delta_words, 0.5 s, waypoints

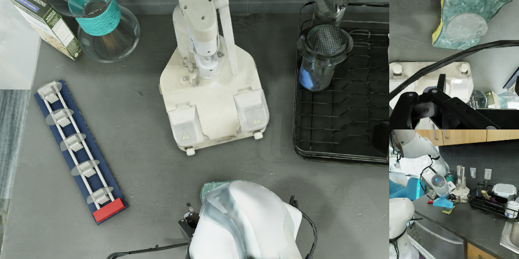R -49 790 132, -36 74 58, -91 -14 -39, 87. Camera 888, -10 95 31, 99 10 0

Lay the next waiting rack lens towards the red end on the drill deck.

R left 69 up 28 away 15 tipnear 15 cw 27 tipleft 24 open 1
